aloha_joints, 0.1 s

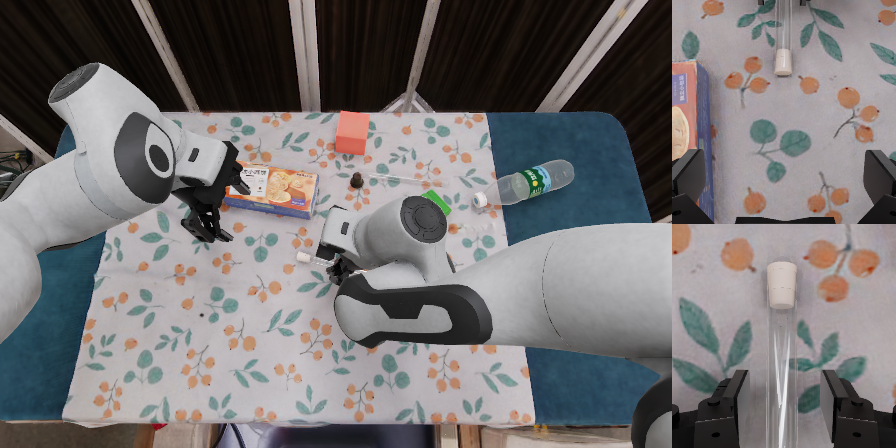R joints -29 31 46 -141 -14 173 -97, 470 -16 49, 9 36 -93, 97 -24 0, 38. L joints -10 7 7 -128 -28 127 75, 511 163 183, -9 -35 -93, -97 23 1, 85. Camera 235 -23 852, 36 1 -93, 2 -100 0
[-0.166, 0.125, 0.129, -2.232, -0.481, 2.215, 1.301, 1.00, -0.513, 0.539, 0.795, -2.468, -0.241, 3.028, -1.701, 0.45]

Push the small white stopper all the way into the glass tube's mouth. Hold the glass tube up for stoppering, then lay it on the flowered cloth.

[-0.166, 0.125, 0.129, -2.232, -0.481, 2.216, 1.301, 1.00, -0.884, 0.422, 1.138, -2.538, -0.178, 2.875, -1.763, 0.92]
